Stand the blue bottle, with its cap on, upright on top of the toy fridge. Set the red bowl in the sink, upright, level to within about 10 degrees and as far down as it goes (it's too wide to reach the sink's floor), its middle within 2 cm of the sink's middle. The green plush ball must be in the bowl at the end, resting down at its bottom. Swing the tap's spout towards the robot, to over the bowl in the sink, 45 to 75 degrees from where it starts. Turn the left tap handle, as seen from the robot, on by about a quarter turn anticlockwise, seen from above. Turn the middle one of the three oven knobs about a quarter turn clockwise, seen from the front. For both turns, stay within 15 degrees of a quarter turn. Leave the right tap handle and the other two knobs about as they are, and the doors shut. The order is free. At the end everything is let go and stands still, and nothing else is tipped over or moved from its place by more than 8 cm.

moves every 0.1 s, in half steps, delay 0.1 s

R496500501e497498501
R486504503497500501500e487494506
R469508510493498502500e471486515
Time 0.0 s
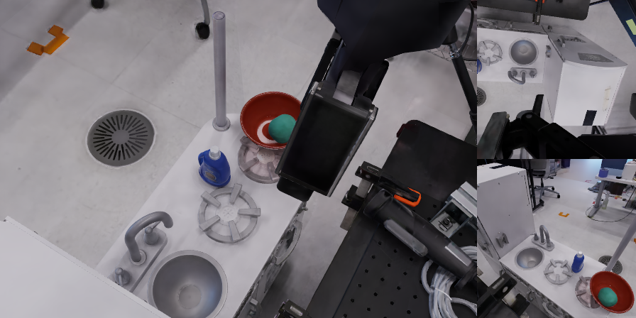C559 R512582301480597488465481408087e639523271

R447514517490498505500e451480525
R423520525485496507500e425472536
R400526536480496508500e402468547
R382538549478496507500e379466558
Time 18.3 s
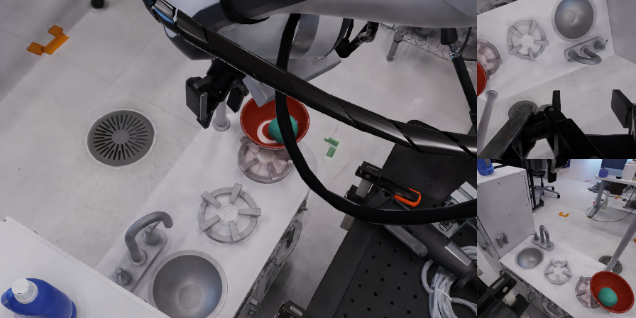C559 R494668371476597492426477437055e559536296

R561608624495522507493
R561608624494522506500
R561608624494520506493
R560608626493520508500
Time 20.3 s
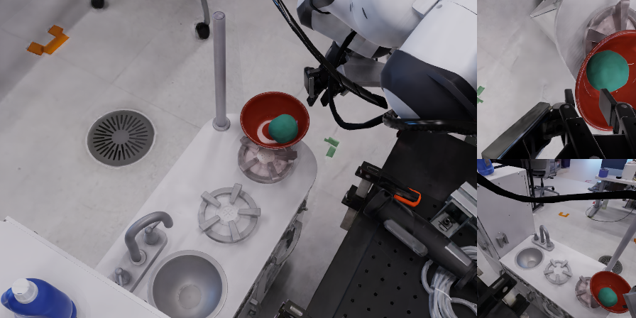C559 R541743431470595488409468474031e561604349

R493504519505504508500
R496502518506504506500
R501504515504504506500
R502504513504504506500
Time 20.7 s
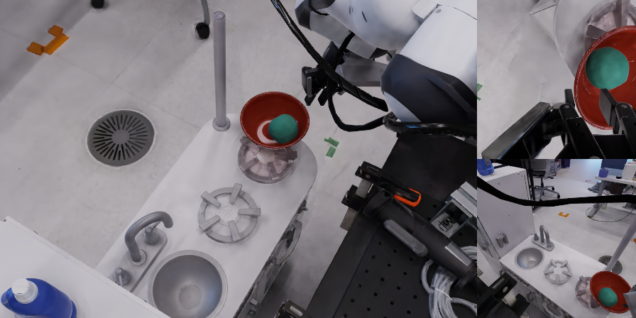C559 R540743432470595489409468474031e562605349

R502506511504504506500
R503506510505502504500
R502504507
hold
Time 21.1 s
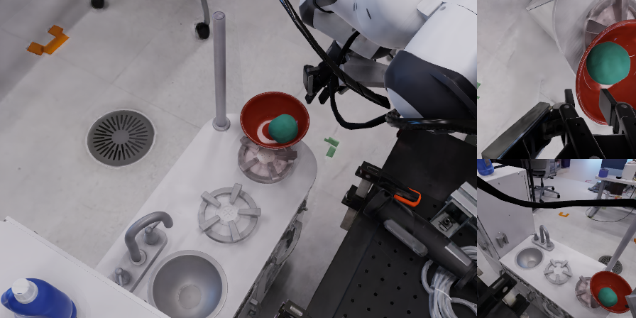C559 R541744434467594491409466476031e563606350

hold
hold
hold
hold
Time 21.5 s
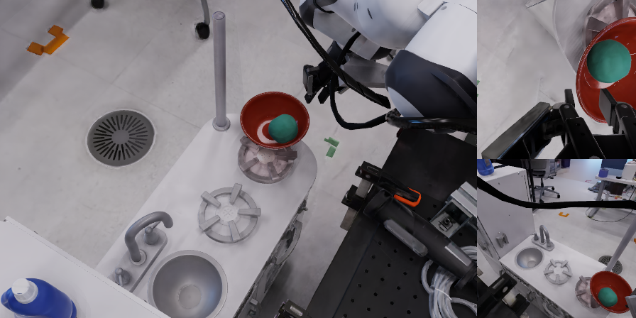C559 R540744434467594491410466475031e563607350

hold
R495518496
R489538494
R485550495
R485556495
R485552499
R486548503
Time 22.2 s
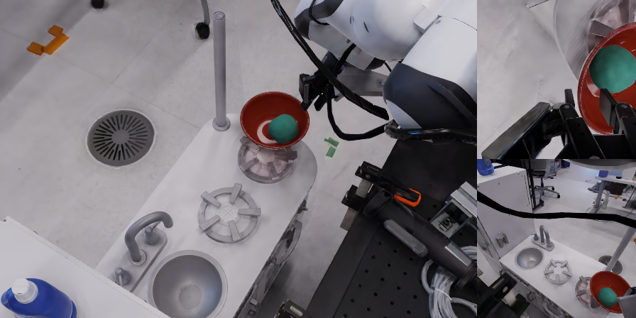C559 R538751432468594491410466473031e564611350

R487540506e527544508
R486534508e529538508
R493522508
R499510508
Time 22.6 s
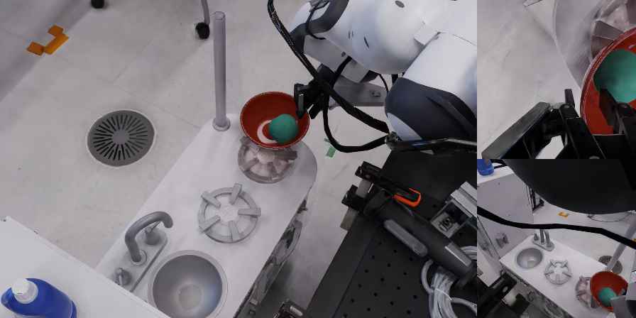C559 R536757431466594492410465473031e565616350

R504504508
R504502506
R504502501495502496500
R504502499495502496500
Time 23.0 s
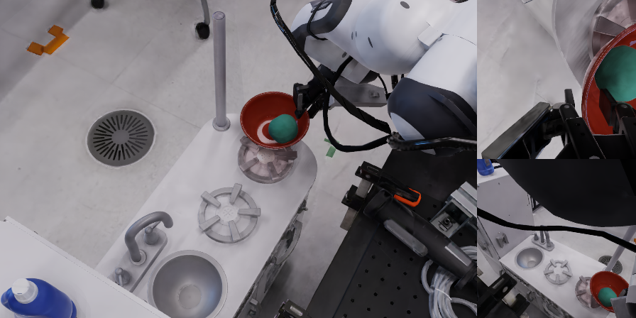C559 R536757433466594492410465473031e567618350

R504502499
hold
hold
hold
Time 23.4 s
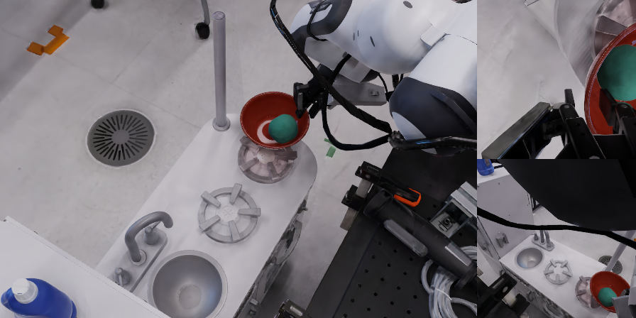C559 R537757433467594492409466475031e567618351

hold
R497498497
R497498497
R499498497
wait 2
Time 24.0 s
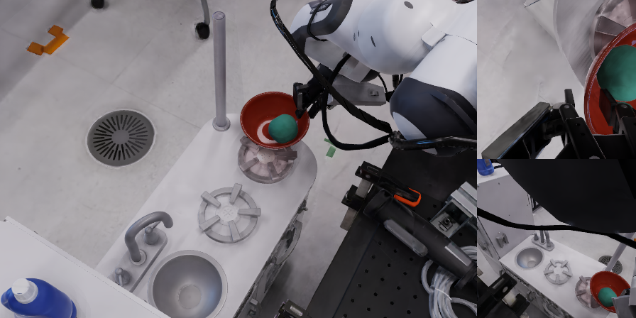C559 R536757433467594491409466475031e568618351

hold
hold
R500500500500500500468
R500500500500500500468
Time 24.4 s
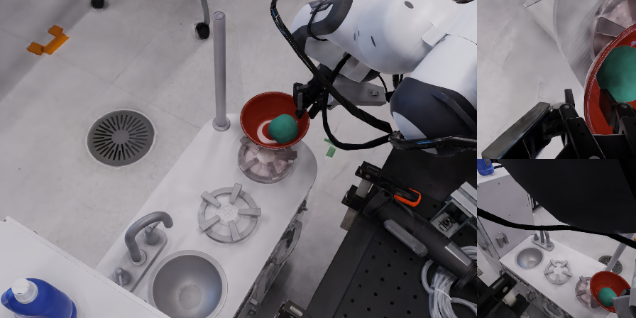C559 R536757432467594491410466475028e568618351

R500500500500500500472
R500500500500500500482
R500500500500500500492
R503500499501500498492
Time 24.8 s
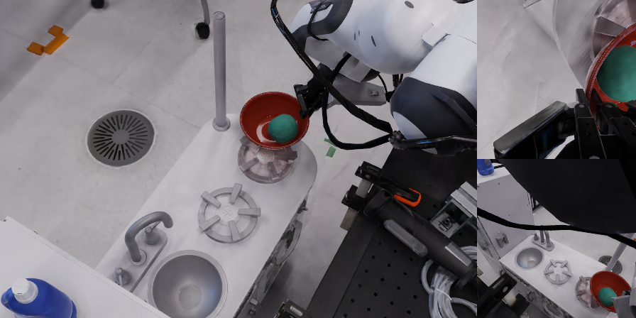C559 R536757433467594491410466475008e567617350

R503500499501500498492
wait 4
R499476496
R498452493
R479448458501490498492
R462448424500480500492
R442458390500470500492
R432470366501466503492
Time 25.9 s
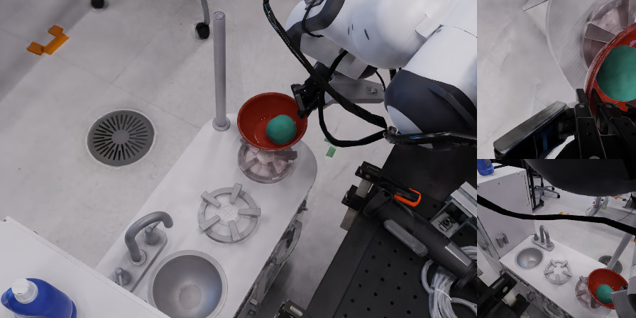C559 R532753427469594488411467469007e562612348

R429478357501466503492
R432480358503466503492
R436480362503466503492
R437476364503466503492
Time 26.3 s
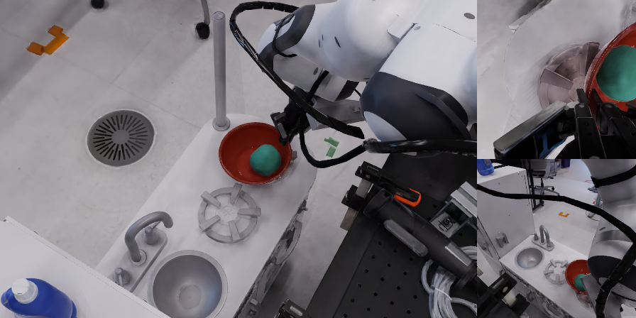C559 R521753407472594481418467454007e553605342

R435476368504466506492
R435476368504466506492e461434456
R435476370504466506492
R437476369503466503492
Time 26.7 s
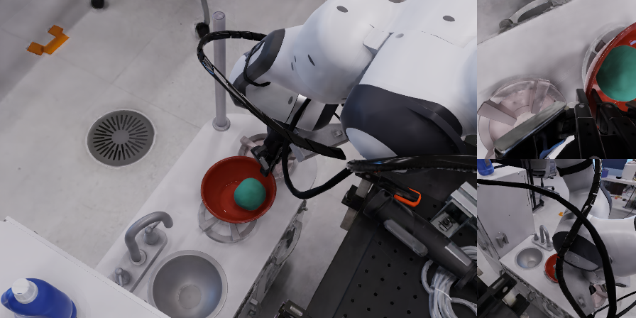C559 R510754388475594477427466441007e546600335

R439476369503464503492
R439478369504462501492
R438484377504464501492
R439490386504464501492
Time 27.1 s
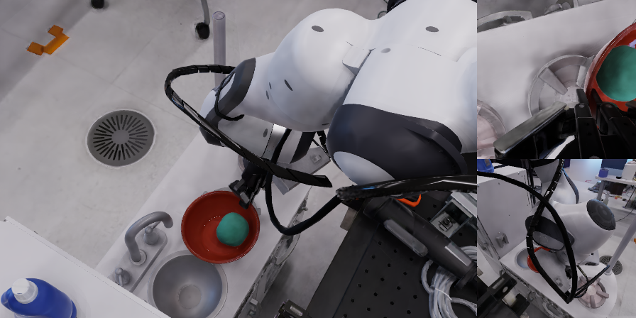C559 R500754368479594472438465429007e541597327

R441502406506474502492
R443512424505484504492
R443524441505492504492
R441538453
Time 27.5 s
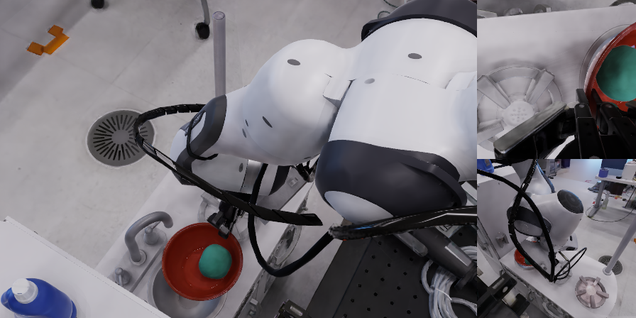C559 R490755354481594470447465423007e537598320

R449538471
R456536482
R471526492
R479516499
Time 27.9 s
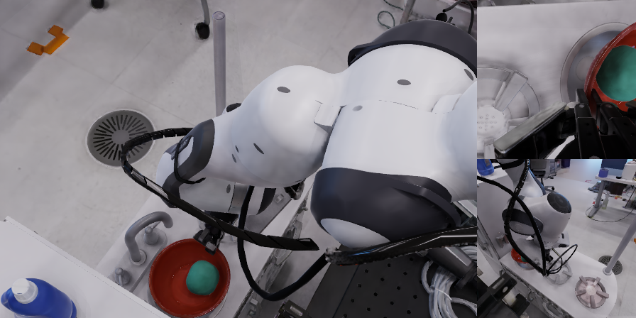C559 R485759350481594470447465423007e536601317

R486508503
R488504504
R490504505
R490504503
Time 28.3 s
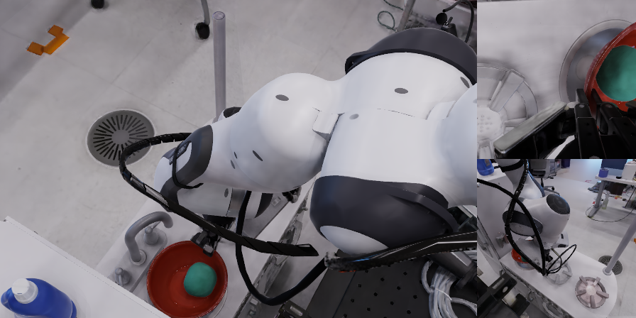C559 R484760350481594471447465423007e535603317

R491504501
R494504498
hold
hold
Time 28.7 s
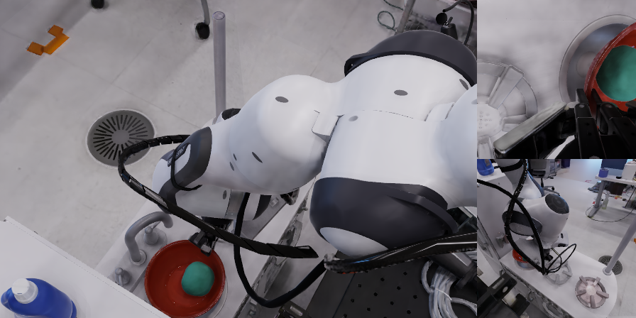C559 R483760350480594472447466422007e535604317

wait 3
R500514500
R500530500498500499492
R500542500
R500550500496500501492
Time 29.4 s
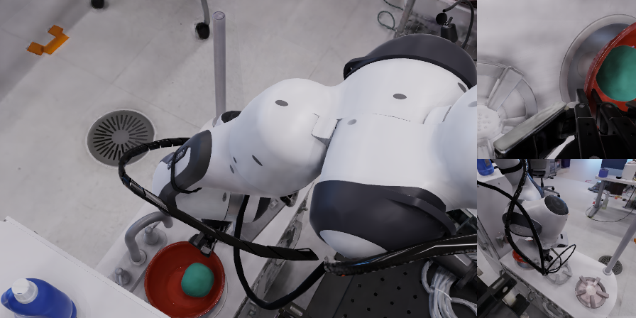C559 R483763350481594472447466422007e536606317

R500544500
R497536503
R497526503
R495518502
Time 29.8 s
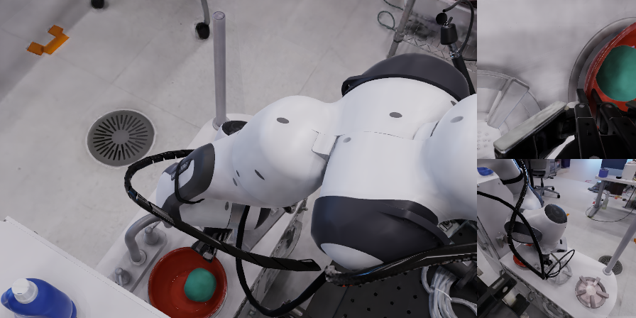C559 R484769350481594472447466422007e536612317

R495510502
R496504501
R496500501497500503514
R496498499495500502514
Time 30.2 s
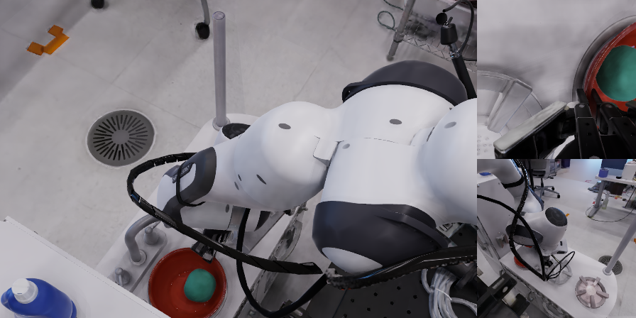C559 R483770350481594472447466422008e537614317

R498498499495500502514
R499500497495500502505
hold
hold
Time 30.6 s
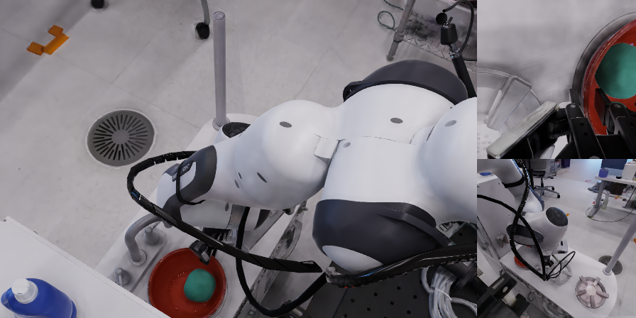C559 R483770350480594472446465423022e537614317

hold
hold
R506476506
R510450514
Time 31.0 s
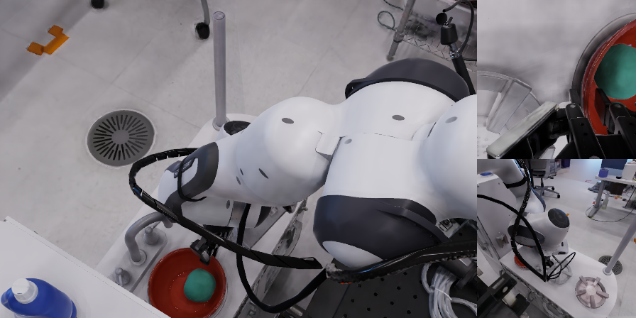C559 R483770350480593470446464424022e538613318

R499422508499504508500
R490396498499512515500
R457390461497530533490
R428394429496544545490
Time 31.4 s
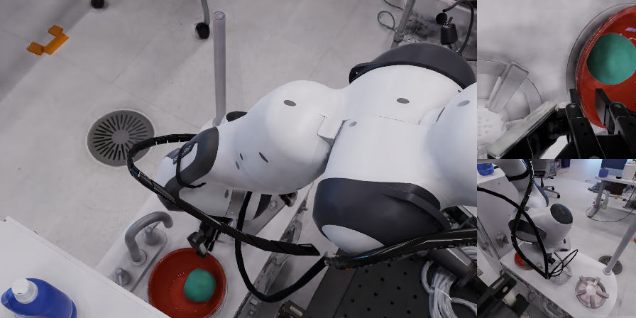C559 R478762351471591471445459427019e538608321

R416404403496550552486
R422418399495550549493
R456440427497536533495
R457458444499532527495
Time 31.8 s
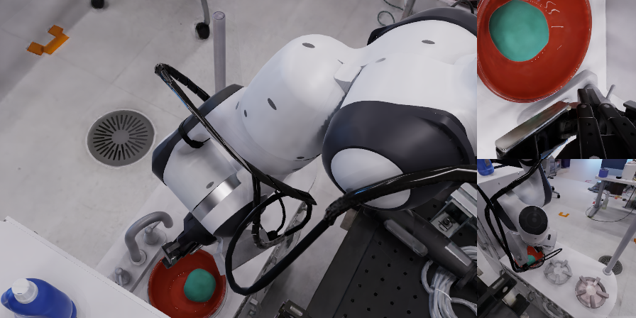C559 R461750337439576478444439444004e540600326

R448470451499534525495
R425486454499524519500
R413506460501514509500
R410526473504506499500
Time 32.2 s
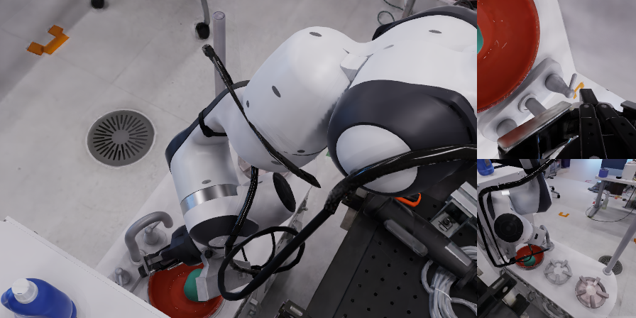C559 R450745332427566486446430453000e540601326

R409544482504504495500
R436548483503504491500
R459548483502502490500
R483540488502502490500
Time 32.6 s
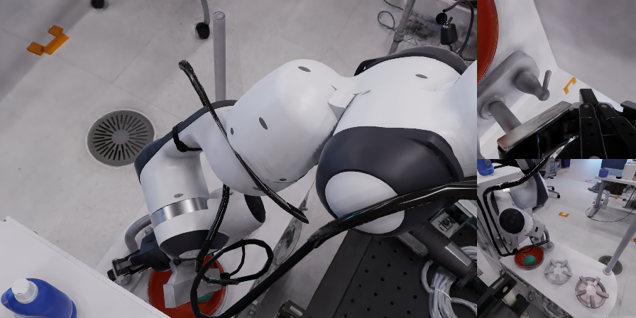C559 R437747331425565487447429453000e538609321

R499532491502502490500
R506526494502502490500
R510520489502502488500
R511518487502500488500
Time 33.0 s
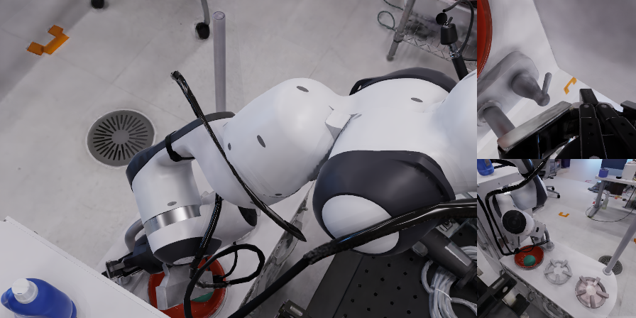C559 R436749332425565487447429453000e538613319

R512516483502500488500
R509514482501500492500
R505510485
R504506495
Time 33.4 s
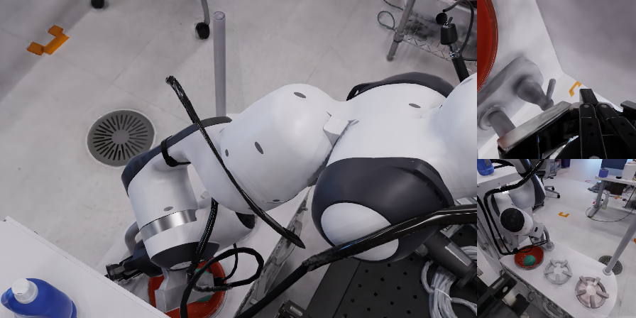C559 R437751330428568488444432453000e537613318

R503504503
R504500508
R502500507
hold
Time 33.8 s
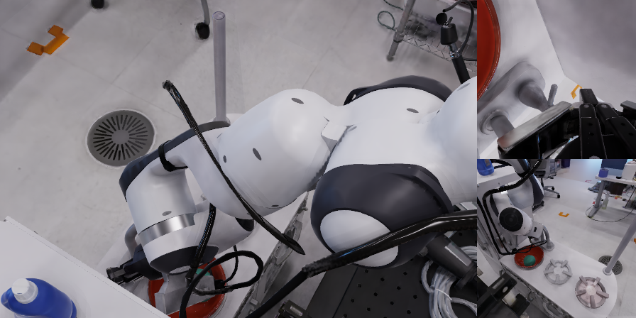C559 R437751330428569488443432453000e537614317

hold
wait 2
R489510500
R480520503
R475532506
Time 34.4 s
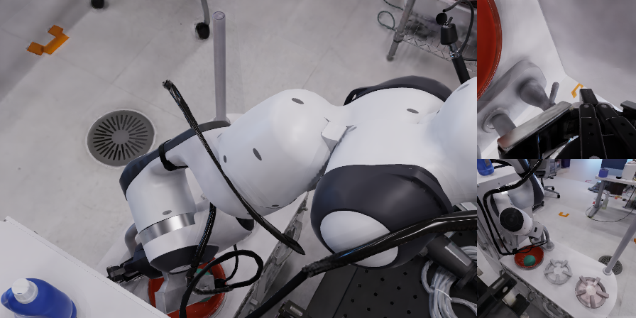C559 R437752331428568488443432453000e537615317

R473540505
R480542503
R486542503
R501532504
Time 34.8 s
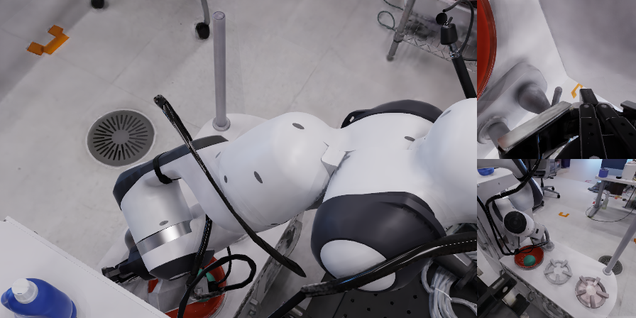C559 R433756331427568488444431454000e538622314

R511524506
R520514509e498498495
R524508511e496484501
R527502508
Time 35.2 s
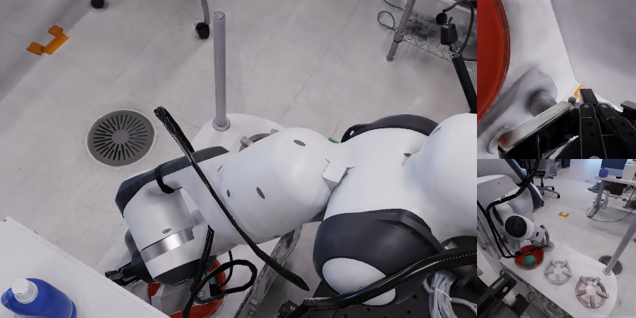C559 R435760332428568489443432454000e538625312

R532498501
R536496500
R540492502
R540490506
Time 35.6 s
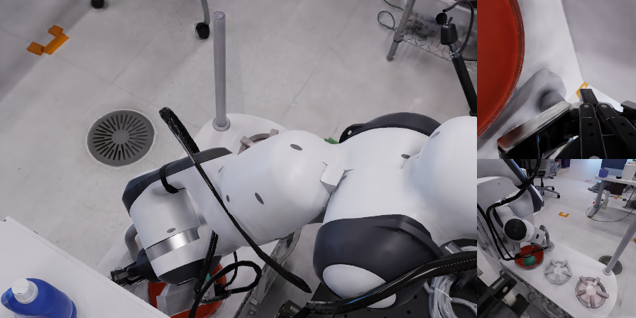C559 R437761332428568489443432454000e538624312

R537488509
R532484512
R529482513
R525482513e496460518
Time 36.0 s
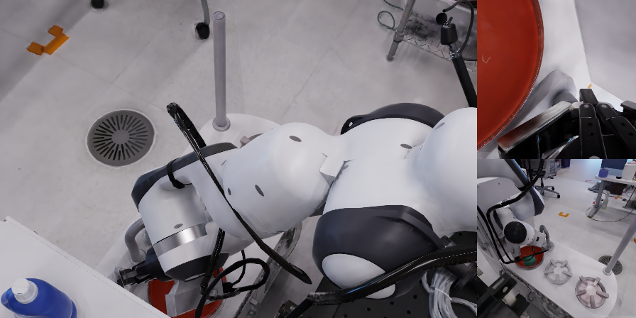C559 R441762333428569489442433454000e538622314

R523482513e495462513
R518482509
R514482503
R509482499
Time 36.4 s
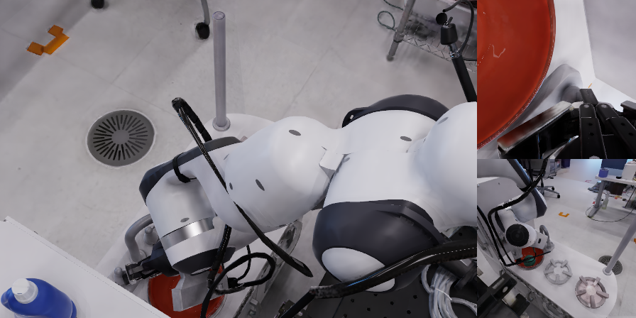C559 R443762335428569489443432454000e538621315

R508482496
R508482496
R508484496
R508486496
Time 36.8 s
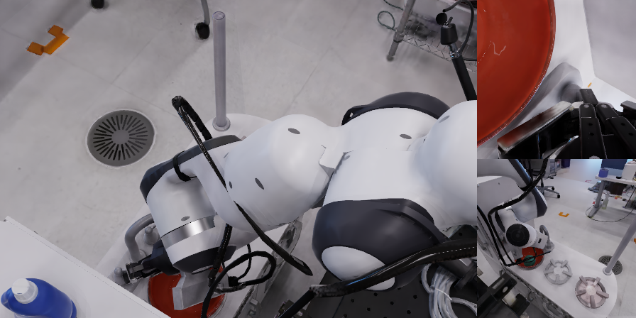C559 R443760335428568489443432454000e538620315

R508492496
R508498495
R508502495
R506506496
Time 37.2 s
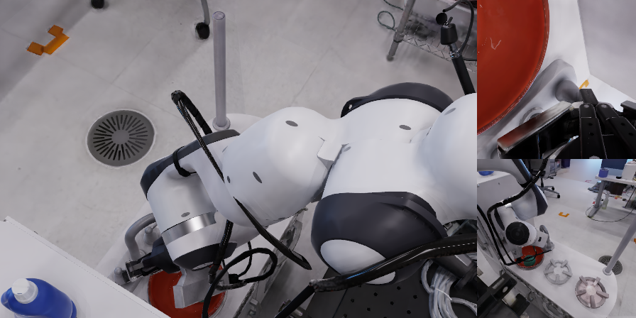C559 R444759335428568488444432453000e537617316

R503506499
R500504500
hold
R497502503
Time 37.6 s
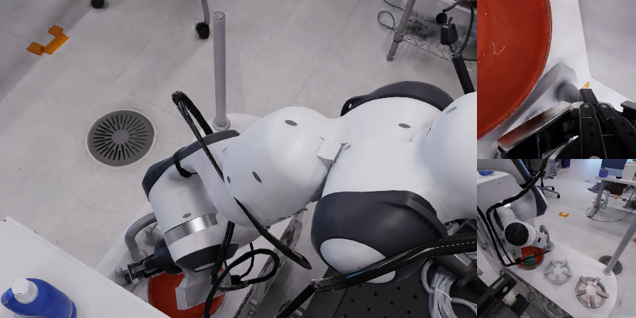C559 R444759335428568488444432453000e537617316

R497502503
R497502503
R497502503
R497502503
R497502503
R497502503
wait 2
R500504500
R501504498
R501504498
R503488491
